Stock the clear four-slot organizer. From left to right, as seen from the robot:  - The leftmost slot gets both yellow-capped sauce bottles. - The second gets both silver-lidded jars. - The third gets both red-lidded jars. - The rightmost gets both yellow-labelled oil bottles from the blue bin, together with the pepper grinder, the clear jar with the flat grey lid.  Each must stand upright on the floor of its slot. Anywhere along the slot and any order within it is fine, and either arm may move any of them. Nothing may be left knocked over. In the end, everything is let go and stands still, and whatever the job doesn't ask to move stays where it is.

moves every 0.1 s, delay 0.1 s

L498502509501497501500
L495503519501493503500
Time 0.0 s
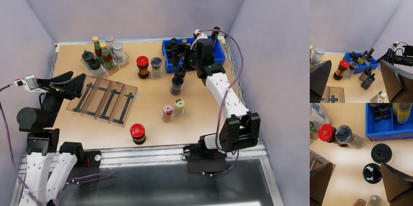C562 R526676400468551580593535515086 L423633353533466588575452454086

L494512539498487507500
L493517555497481511500
L495523566493476515484
L492524571492472518484
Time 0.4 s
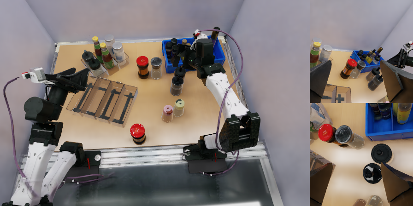C562 R526676400468551580593535515086 L423640364527476593581453464084

L490519569490470520483
L487507566492469521493
L488495563493470519495
L489496561491471519500
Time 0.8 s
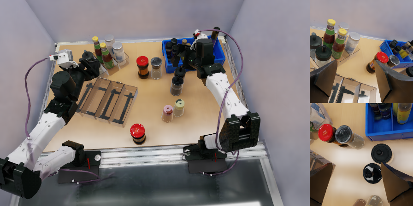C562 R526676400468551580593535515086 L424658387508503600594467494065

L490499561489472517500
L491508561485474516500
L493515562483476514500
L495519562481479513500
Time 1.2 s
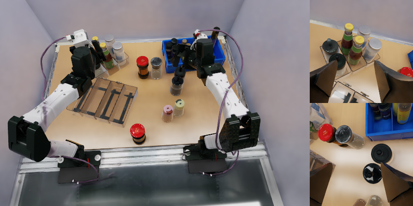C562 R526676400468551580593535515086 L424663409482518597596484521065

L497518562484482510500
L497517560486484508500
L495512549491488505500
L492506541494490503500
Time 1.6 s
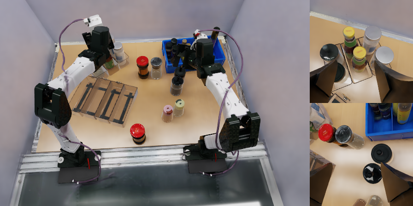C562 R526676400468551580593535515086 L426672430467533588594499535065

L489500527497492501500
L490493521500493500500
L492490514502494500500
L493489512503495500500
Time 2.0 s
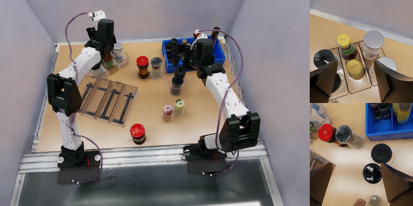C562 R526676400468551580593535515086 L426677440462538585592503540065

L493489508503496500500
L492487506503496500500
L492486504503496500500
L492485504504496500500
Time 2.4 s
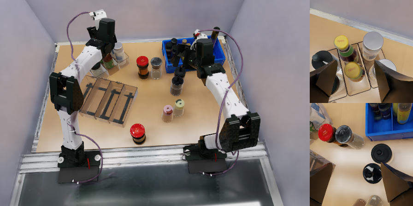C562 R526676400468551580593535515086 L426678441462538584591503540065

L492485504504496499500
L492486503504496499500
L493487503503497499500
L495491502502498500500
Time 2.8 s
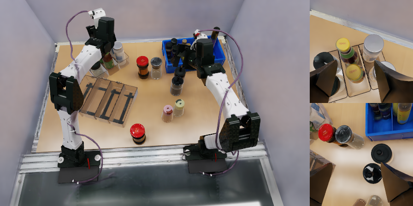C562 R526676400468551580593535515086 L425675442460537584591502542065

L498496501
hold
L501503499
L502502499
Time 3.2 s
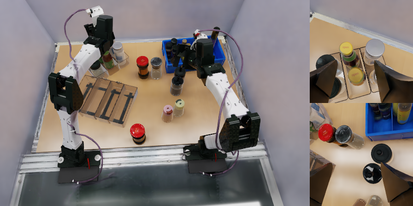C562 R526676400468551580593535515086 L423673443459536584590502544065

L502502500
L502502500
L502502500
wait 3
L498505498502500499500
L495510498503499499500
L494524498
L494529498503499499500
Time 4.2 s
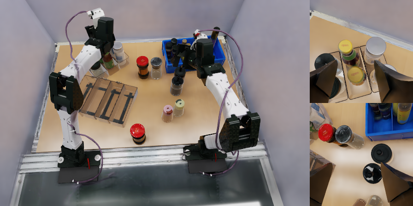C562 R526676400468551580593535515086 L423678442458537583590503544065

L494521500505499498500
L494513501506499498500
L495506503506499498500
L495504502505499498500
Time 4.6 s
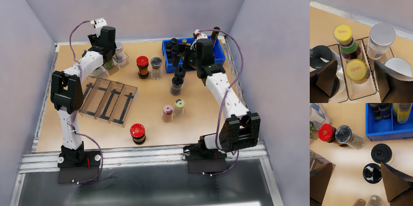C562 R526676400468551580593535515086 L423689441458538582590504544065

L496503502504499498500
L495505501503499499500
L495505500
L495505500
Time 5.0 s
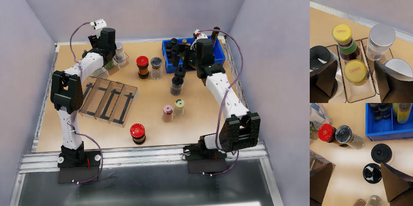C562 R526676400468551580593535515086 L423690442458537583590503544065

L495503499
L495503500
L495503499
L495503499
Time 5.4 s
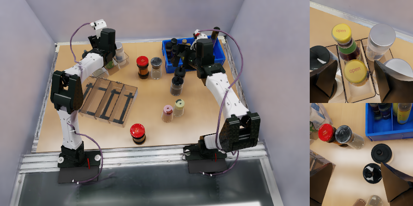C562 R526676400468551580593535515086 L423690442458536583590502544065

L496502499
L497498500
L499495500
L500495500
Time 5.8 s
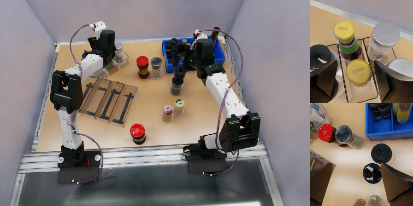C562 R526676400468551580593535515086 L422692442458536583589502545065

L500496499
L500496499
L500496499
L500496499
L500496499
L500496499
L500496499
L500497499
L500497499
L500497499
L500497499
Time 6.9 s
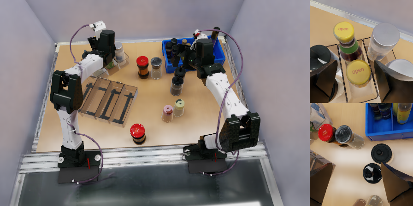C562 R526676400468551580593535515086 L421692442458536583589502545065

hold
hold
hold
L500502500
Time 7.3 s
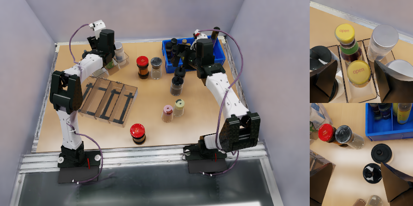C562 R526676400468551580593535515086 L421691441458535583589501545065

hold
L500502500499500500460
L501502500499500500460
L501502500499500500462
L500502500499500500484
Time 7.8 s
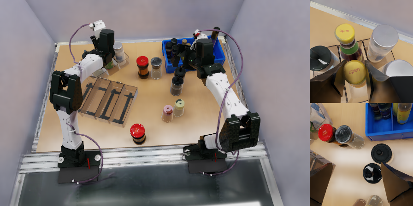C562 R526676400468551580593535515086 L421691441458535583589501545032

L500502500499500500484
L500502500499500500484
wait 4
L500474503505499499490
L499446506511498497490
L499432504510498498490
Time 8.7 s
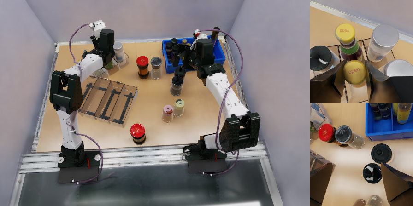C562 R526676400468551580593535515086 L421691441457536583589502545032

L499418504511499497490
L500406504512499497490
L500402503513499497490
L507399491512502496490
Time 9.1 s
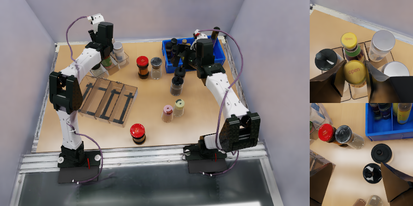C562 R526676400468551580593535515086 L421680441457538582589504545032

L515400481511505496490
L522407460510510495490
L531409442510515494490
L525417430511520493490
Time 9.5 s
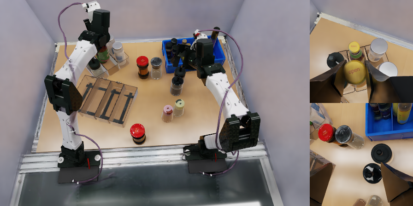C562 R526676400468551580593535515086 L423664436459539583590505542032

L514428428512522492490
L487455435510523494490
L469477446509524497490
L454498462508522499490
